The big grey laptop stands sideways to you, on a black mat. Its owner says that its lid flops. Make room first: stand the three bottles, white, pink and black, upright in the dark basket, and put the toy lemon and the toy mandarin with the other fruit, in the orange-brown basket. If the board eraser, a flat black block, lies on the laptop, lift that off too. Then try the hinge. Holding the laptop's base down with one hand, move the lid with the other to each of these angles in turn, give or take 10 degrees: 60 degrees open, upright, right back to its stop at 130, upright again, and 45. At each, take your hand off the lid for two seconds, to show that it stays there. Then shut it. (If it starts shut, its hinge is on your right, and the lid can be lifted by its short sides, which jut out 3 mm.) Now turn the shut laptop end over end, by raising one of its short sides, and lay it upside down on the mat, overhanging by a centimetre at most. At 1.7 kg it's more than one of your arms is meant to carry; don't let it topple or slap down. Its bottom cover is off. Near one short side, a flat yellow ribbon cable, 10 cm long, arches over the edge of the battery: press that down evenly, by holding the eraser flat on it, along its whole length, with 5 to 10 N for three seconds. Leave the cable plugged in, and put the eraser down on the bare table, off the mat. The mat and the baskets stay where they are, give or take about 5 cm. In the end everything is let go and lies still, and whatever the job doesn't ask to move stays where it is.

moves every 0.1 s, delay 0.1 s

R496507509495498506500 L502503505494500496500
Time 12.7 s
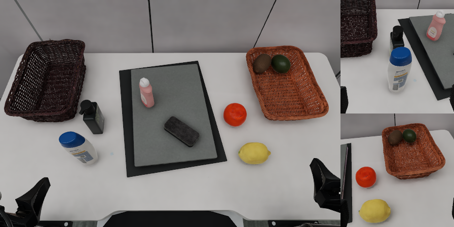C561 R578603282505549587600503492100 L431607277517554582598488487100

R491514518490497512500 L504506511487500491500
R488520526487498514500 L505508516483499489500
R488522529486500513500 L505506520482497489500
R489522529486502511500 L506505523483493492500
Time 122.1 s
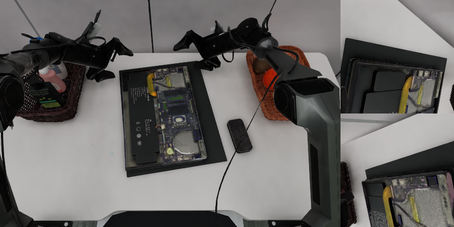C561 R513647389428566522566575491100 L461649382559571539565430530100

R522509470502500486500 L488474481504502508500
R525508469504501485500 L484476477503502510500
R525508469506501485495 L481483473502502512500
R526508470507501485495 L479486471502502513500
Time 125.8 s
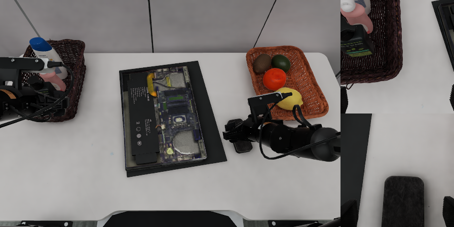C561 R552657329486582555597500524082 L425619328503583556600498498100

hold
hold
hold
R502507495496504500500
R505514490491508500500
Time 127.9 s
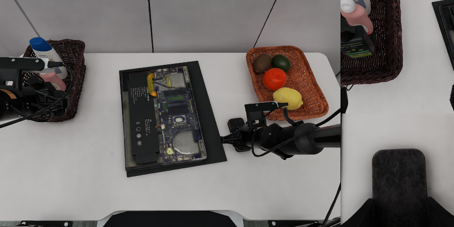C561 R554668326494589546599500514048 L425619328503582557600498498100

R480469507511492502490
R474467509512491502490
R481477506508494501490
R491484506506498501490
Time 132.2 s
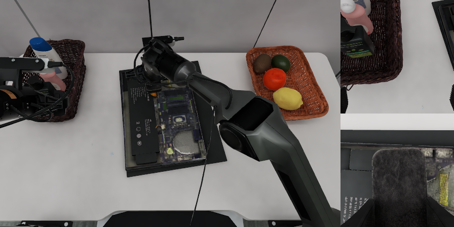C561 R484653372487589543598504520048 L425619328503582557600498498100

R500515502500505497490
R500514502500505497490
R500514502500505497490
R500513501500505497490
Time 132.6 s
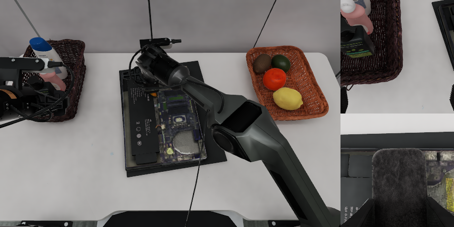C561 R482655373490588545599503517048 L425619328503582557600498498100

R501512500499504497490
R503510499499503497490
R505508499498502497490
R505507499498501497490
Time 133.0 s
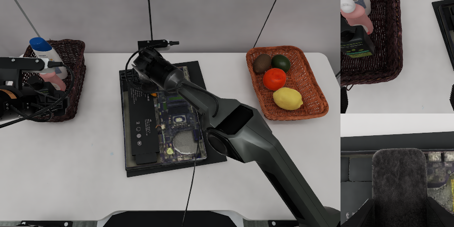C561 R481657374492588546599502514048 L425619328503582557600498498100

R505507498498501497490
R505508498498501497490
R504507498
R503505499
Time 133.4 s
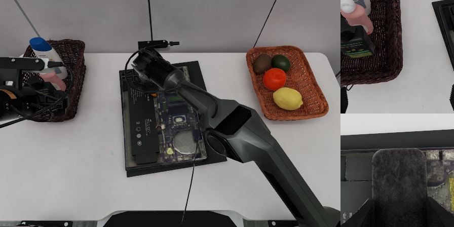C561 R482658374493589545599501513048 L425619328503582557600498498100

R502502500
hold
hold
R500505500
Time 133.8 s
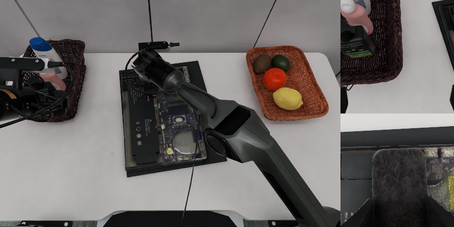C561 R482659373494589545599500513048 L425619328503582557600498498100

R500510500
R500509500
R500511500
R500511499
R500510499
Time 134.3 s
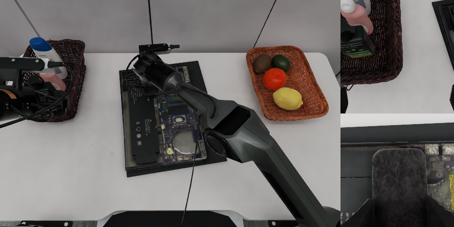C561 R483661373495589545599499513048 L425619328503582557600498498100

R501508499499501500490
R502511498
R502513497497501499490
R502514497497501499490
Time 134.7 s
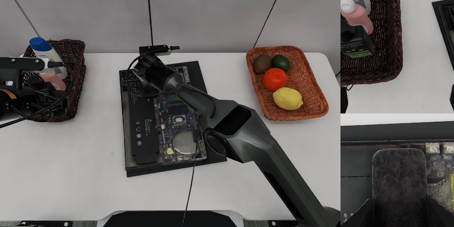C561 R483662373495589545599499513048 L425619328503582557600498498100

R503513497
R502513497
R502513497
R503513497
R503513497
R502512497
R502512497
R502511497
R502510497
R501510497
R501509497
R501509497
R501509497
R501509497
R501509497
R501509497
R501509497
R501509497
R501509497
R501509497
R502511496
R503514496497500498490
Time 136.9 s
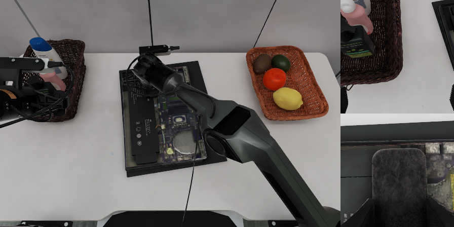C561 R483662373495589545599499513048 L425619328503582557600498498100

R503516495497500498490
R504518494496500497490
R504518493496500497490
R504518494496500497490
R504518494496500498490
R504518494496500497490
R503518493496500497490
R503518493496500498490
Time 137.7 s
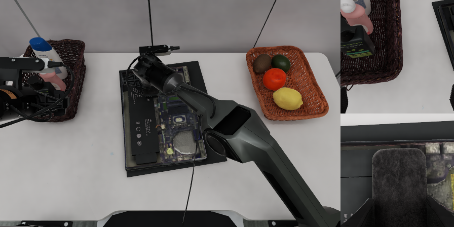C561 R483662373495589545599499513048 L425619328503582557600498498100

R504518494496500498490
R504518494496500497490
R503518493496500497490
R503518493496500498490
R504518493496500498490
R504518494496500498490
R503518493496500497490
R503518493496500497490
R504518493496500498490
R504518494496500498490
R504518493496500497490
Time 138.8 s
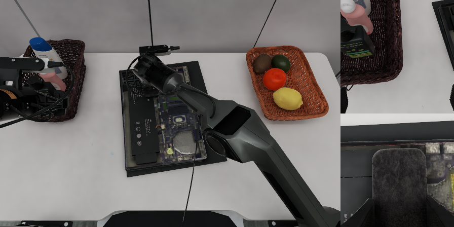C561 R483662373495589545599499513048 L425619328503582557600498498100

R503518493496500497490
R504518493496500497490
R504518494496500497490
R504518494496500497490
R504518493496500497490
R504518493496500498490
R504518494496500498490
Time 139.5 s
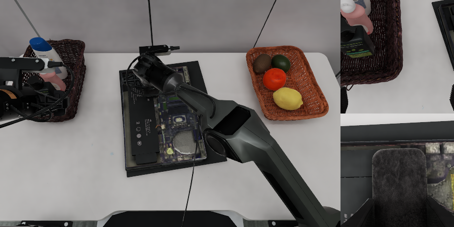C561 R483662373495589545599499513048 L425619328503582557600498498100

R504518494496500497490
R503518493496500497490
R503518493496500497490
R504518493497500498490
R504518494497500498490
R504518494496500497490
R504518494496500497490
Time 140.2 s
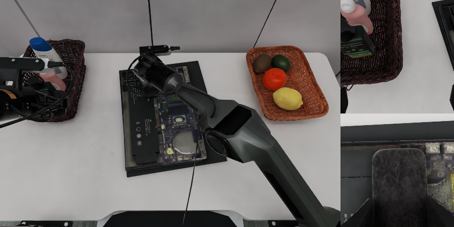C561 R483662373495589545599499513048 L425619328503582557600498498100

R504518494496500497490
R501509497498500499490
R499501499500499500490
R498490500501499500490
R497480502501499501490
R501469498
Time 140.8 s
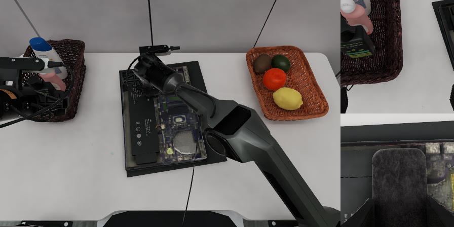C561 R483662373495589545599499513048 L425619328503582557600498498100

R505459494
R507449491
R507439491503500501490
R502443497505499502490
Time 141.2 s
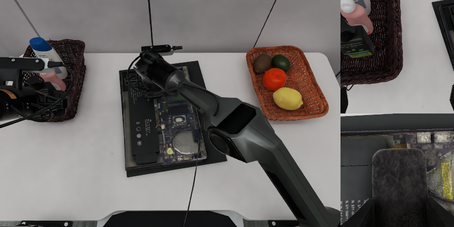C561 R486659370497591541599498512048 L425619328503582557600498498100

R498452501506499503490
R496462503506498503490
R496468503506498503490
R496468503506498503490
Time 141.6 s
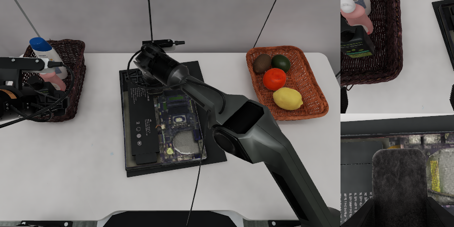C561 R487654369498591541599498511048 L425619328503582557600498498100

R494465505506498504490
R494468506506498503490
R496479505505499502490
R499490502
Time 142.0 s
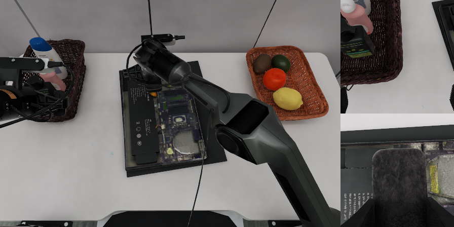C561 R485648369495590544599500513048 L425619328503582557600498498100

R500498501
hold
R500502500
R500502500
R500502500
R500502500
R500502500
R500502500
R500502500
hold
R514504501499500499490
R527507502
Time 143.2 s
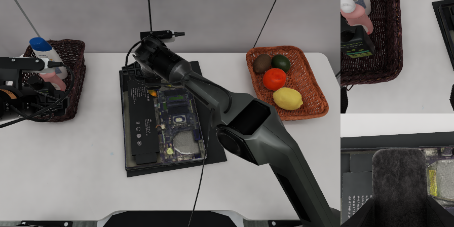C561 R485646370494589545599500513048 L425619328503582557600498498100

R537508504
R543504509500501500490
R544501511
R543501510
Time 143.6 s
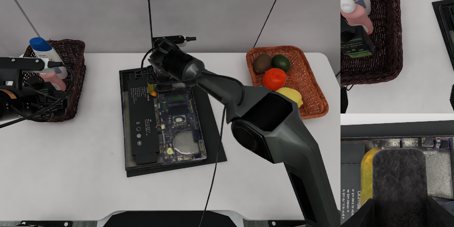C561 R496650369495590543599499513048 L425619328503582557600498498100

R542502508502499501490
R541502507
R541503507
R542503507502498500490
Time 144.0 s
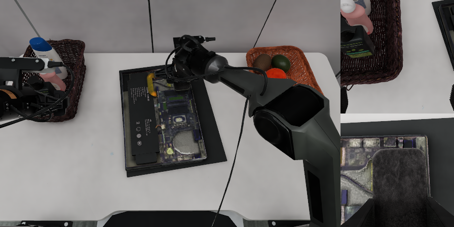C561 R509652371495590544599499513048 L425619328503582557600498498100

R542504507
R541504506
R540504505
R540505505
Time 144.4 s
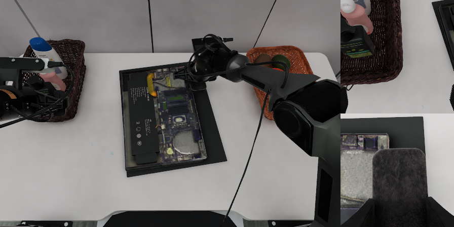C561 R523655373495589545599498515048 L425619328503582557600498498100

R540506505
R541507505
R540508505
R539509505
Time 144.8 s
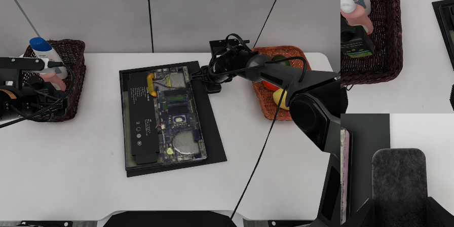C561 R536658374494589544599499515048 L425619328503582557600498498100

R530515504
R520520503
R510521503
R504524500
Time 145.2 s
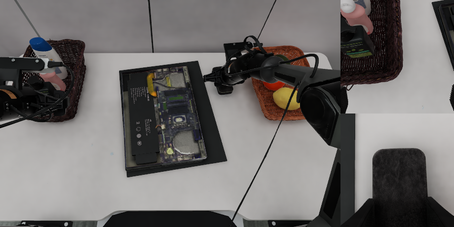C561 R545663376494589546599500514048 L425619328503582557600498498100

R503518499499499500528
R503511499499500500528
R503505499499500500522
R503504499
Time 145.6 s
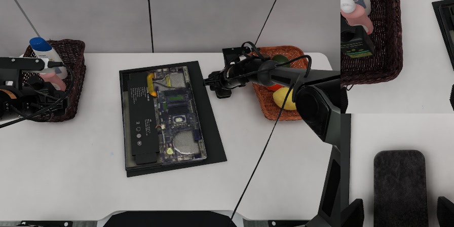C561 R545667375493589546599500516072 L425619328503582557600498498100

R503504499
R503504499
R503504499
R502503499
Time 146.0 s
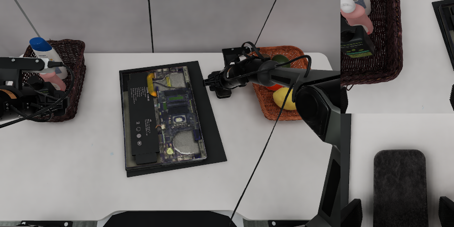C561 R545667375493589545599500516074 L425619328503582557600498498100

R502501499
R501486499
R500472499
R501459498
